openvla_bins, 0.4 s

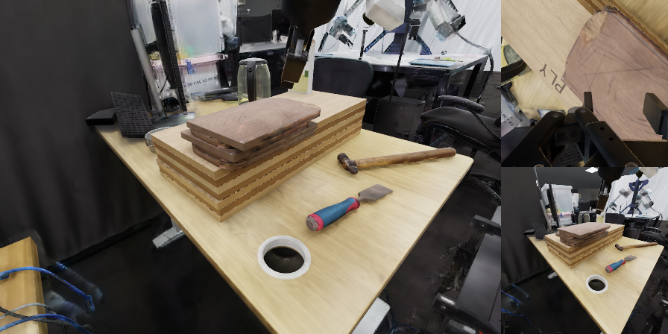R 71 -173 435, -5 36 93, -20 91 -36, 55. Camera 357, -4 -86 -50

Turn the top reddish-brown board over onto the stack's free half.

135 151 124 172 95 105 157
